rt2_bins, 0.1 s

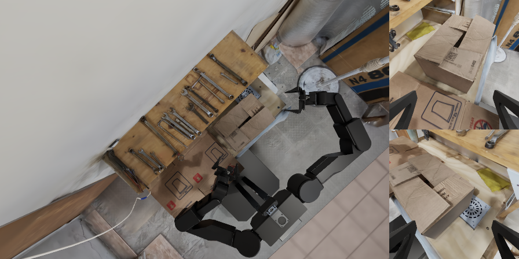R 358 -493 300, 60 59 -54, 70 -71 0, 98. L 350 -19 287, 33 -78 -53, -92 -40 1, 99. Camera 582 17 1472, 2 -3 -100, -70 -71 0

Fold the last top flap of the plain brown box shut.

0 128 128 128 128 128 128 0 128 128 128 128 128 128 0
